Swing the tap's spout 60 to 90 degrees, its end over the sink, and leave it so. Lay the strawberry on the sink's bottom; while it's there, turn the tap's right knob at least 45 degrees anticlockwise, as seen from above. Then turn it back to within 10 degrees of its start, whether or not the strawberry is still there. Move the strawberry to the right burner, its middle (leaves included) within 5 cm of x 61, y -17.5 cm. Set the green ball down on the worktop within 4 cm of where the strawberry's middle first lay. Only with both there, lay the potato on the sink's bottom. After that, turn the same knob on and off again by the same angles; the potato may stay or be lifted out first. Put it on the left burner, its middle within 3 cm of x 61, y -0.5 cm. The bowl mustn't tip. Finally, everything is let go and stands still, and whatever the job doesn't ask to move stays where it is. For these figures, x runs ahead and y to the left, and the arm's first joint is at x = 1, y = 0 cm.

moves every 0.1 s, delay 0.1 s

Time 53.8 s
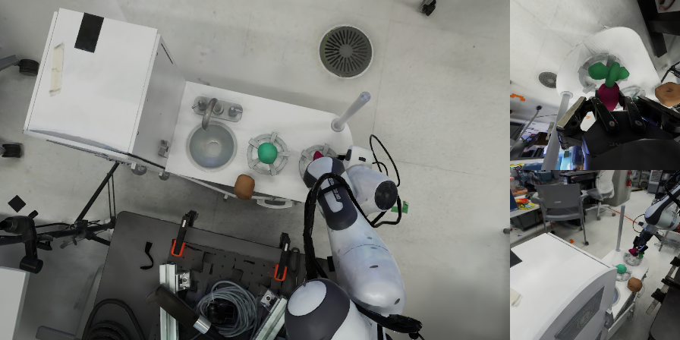C585 R549821280472592529417492445043e533674195

R505522503500497498490
R504521503500496498490
R504518504500496498490
R505515504499496498490
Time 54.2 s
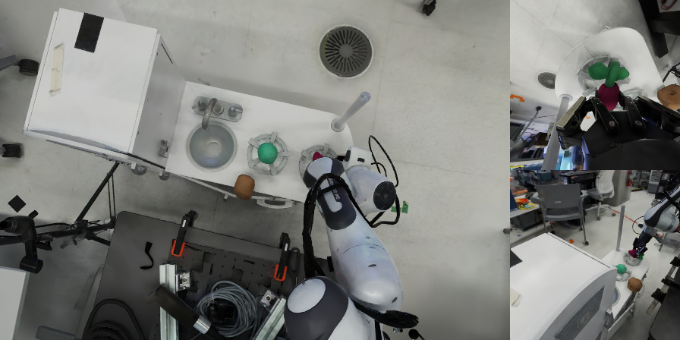C585 R549824280472592529417492445043e533677195

R505513504499497498490
R505512503499497498490
R504511502499497499490
R504511501499497499527
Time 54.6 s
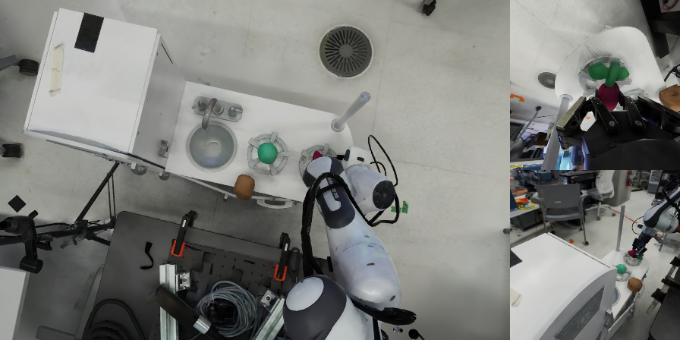C585 R549825281472592529417492444043e532678196

R504510502500497499527
R504507503500498499527
R504503502500499499519
R503500502500500499509
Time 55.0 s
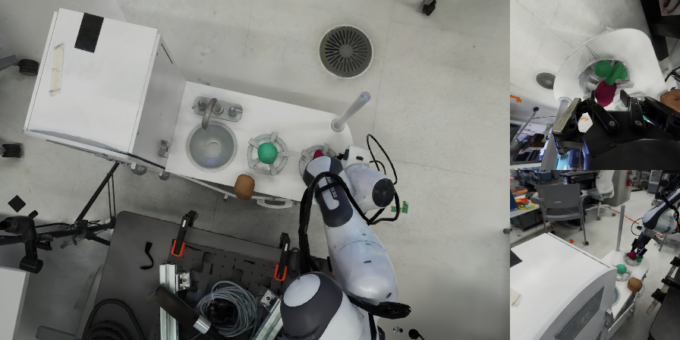C585 R550828281472592528418493443065e531681197

R501498501
R500498500
R499498499
R499499498
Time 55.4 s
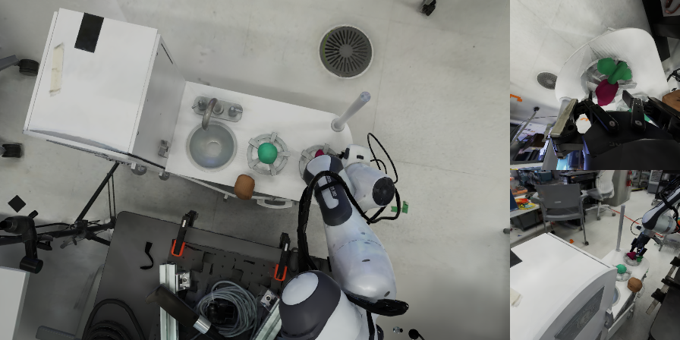C585 R551828281473592528419493442070e531681197

R499499498
R499499498
R499498498
R499498498
R499498499
R499498499
R499498499
R500498499
R500498499
R501498499
R501498499
R501498500
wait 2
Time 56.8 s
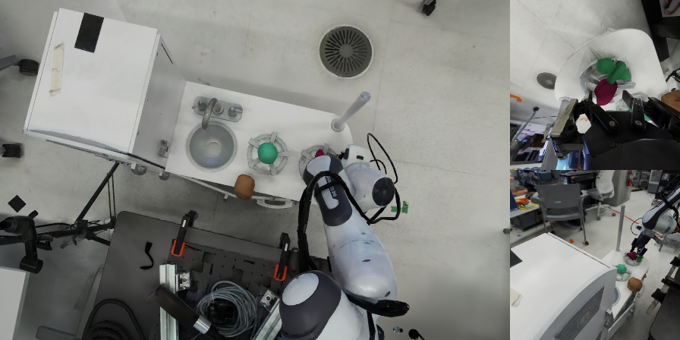C585 R550828281473592527419493442070e531681197

hold
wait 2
R502490497
R505479494
R495464495496505499512
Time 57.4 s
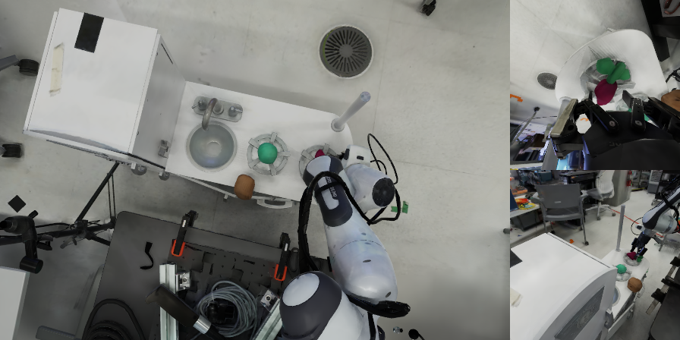C585 R551826281473592528418494443070e531678197

R484453498492509498512
R469455503488512497509
R459461506486513495500
R462472506488511495500
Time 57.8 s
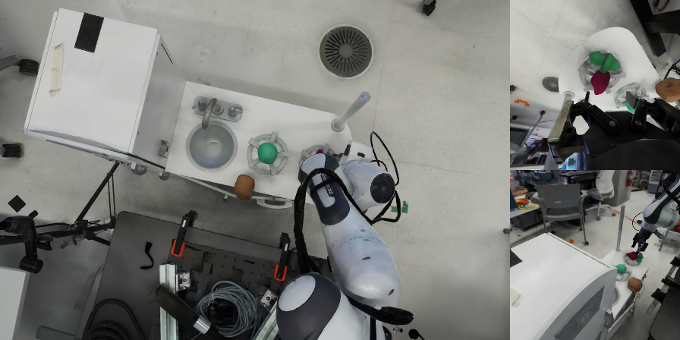C585 R546815281477595522412490453082e527667201

R461480507487512494500
R462485507486514494500
R472490506489512495500
R467493510489512495500
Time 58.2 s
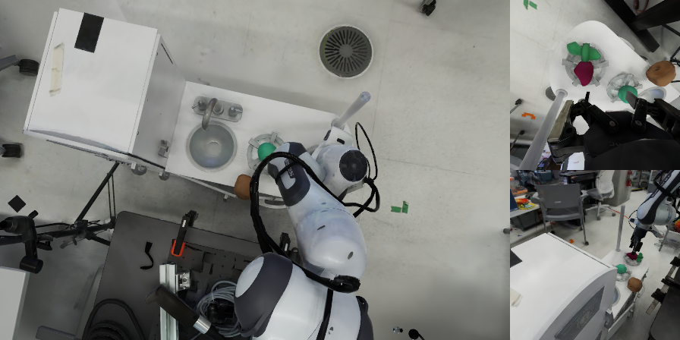C585 R536810283484598513407490465082e515657210

R463496511487514495500
R470498509489511497500
R466502511489511497500
R467504513489511497500
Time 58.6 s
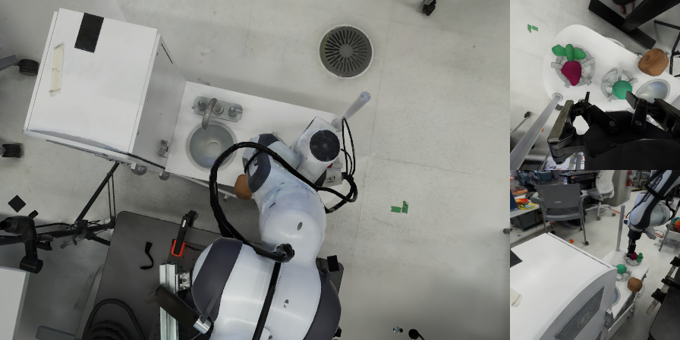C585 R526809285491600504403492479082e501655218

R469507513489510497500
R471508515491509497500
R475511516492507498500
R479514514493506498500
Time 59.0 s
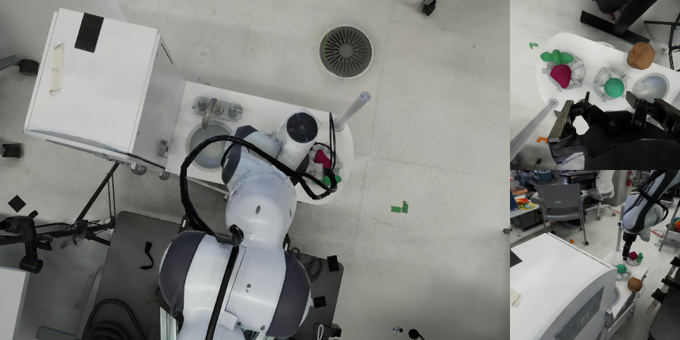C585 R518808286495600495401494491082e491655222

R483515513494504499500
R485515513495503499500
R488514512496502500500
R487513512497502500500
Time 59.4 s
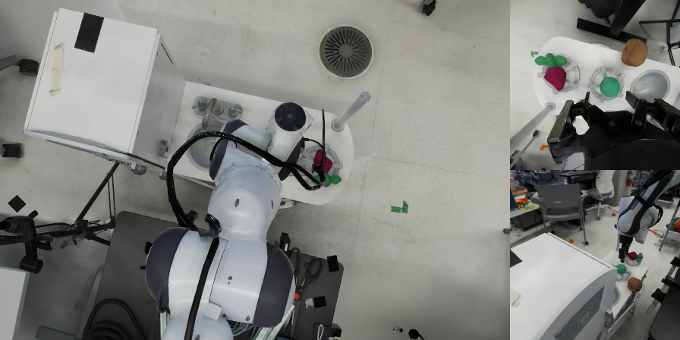C585 R514810288496599490400496497082e486657223

R487513512497501500500
R485513512496501500500
R485512511496501500500
R487511511
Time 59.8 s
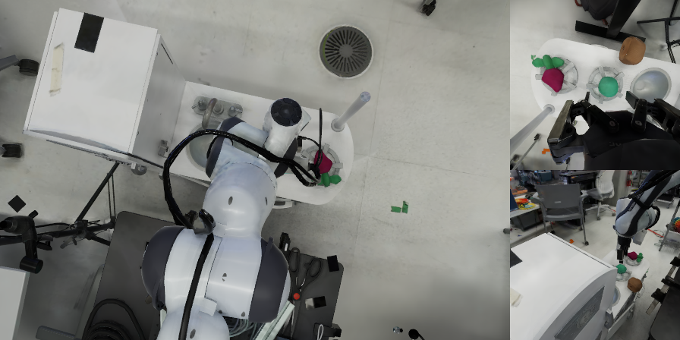C585 R512811288497599488400497501082e484658224

R490510510
R492510509
R493509508
R492509508
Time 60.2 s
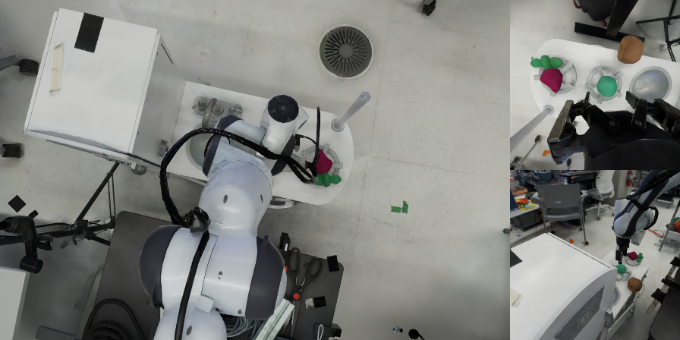C585 R511811289497599486400497502082e483660225

R493508509
R495505509
R498502507
R501499504
